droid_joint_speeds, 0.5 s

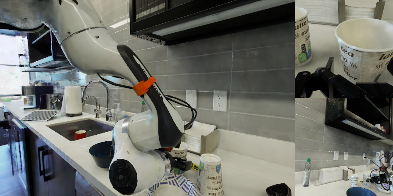R joints 2 17 -23 -139 138 124 23, 609 -118 63, 92 23 -32, 24 -97 -1, 83. Camera 110 -428 358, 74 67 -10, 67 -74 -1

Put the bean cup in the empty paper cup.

[0.00, 0.00, 0.00, 0.01, -0.01, 0.01, 0.00, 0.07]
